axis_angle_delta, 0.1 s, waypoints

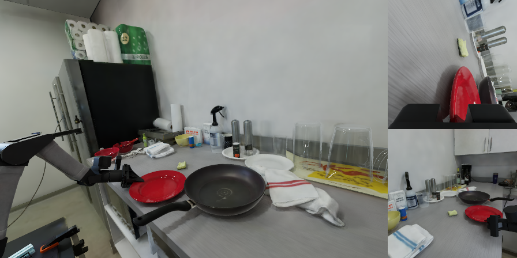R 487 63 22, 91 -28 -31, 16 -44 88, 6. Camera 216 -648 406, 66 72 -21, 71 -69 -11

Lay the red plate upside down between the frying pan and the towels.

position: -0.6 0.1 4.6; rotation: 0.90 0.19 -0.39 8.8; gripper: 0.0
